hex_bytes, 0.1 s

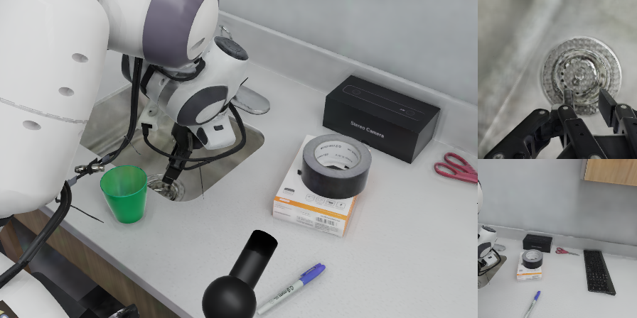R -145 787 875, -40 92 7, 16 -1 99, 28. Camera 855, 0 65 76, 100 0 0

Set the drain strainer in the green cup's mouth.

7F580583E80580B819A8A
